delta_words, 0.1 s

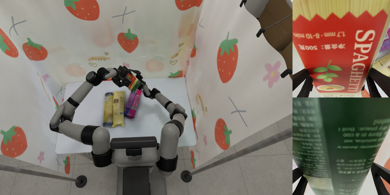R -128 935 672, -80 -58 19, 55 -55 63, 89. L -116 912 630, 55 81 21, -56 54 -63, 74. Camera 1279, 0 88 48, 100 0 0

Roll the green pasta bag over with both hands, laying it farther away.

R left 1 down 2 near 2 tipaway 0 open 1 L right 1 up 2 tipaway 0 close 14
